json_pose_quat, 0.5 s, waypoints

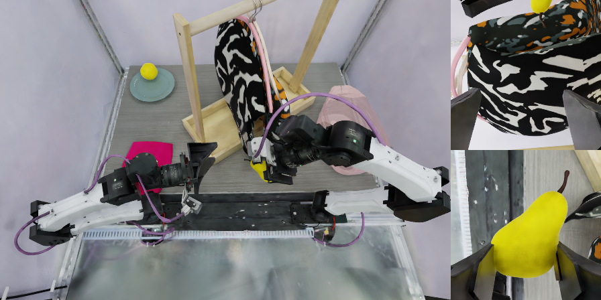R 67 -88 268, 5 61 -79, 100 2 8, 56. L 98 74 305, 21 -97 -10, 0 10 -100, 86. Camera -193 33 902, 46 1 -89, 0 -100 -1
{"right": {"position": [0.067, -0.088, 0.268], "rotation": [0.203, -0.651, -0.686, -0.254], "gripper": 0.056}, "left": {"position": [0.098, 0.074, 0.305], "rotation": [0.081, -0.071, 0.737, -0.668], "gripper": 0.086}}

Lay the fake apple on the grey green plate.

{"right": {"position": [0.072, -0.038, 0.281], "rotation": [0.203, -0.582, -0.729, -0.298], "gripper": 0.015}, "left": {"position": [0.078, 0.052, 0.294], "rotation": [0.099, 0.007, 0.767, -0.634]}}
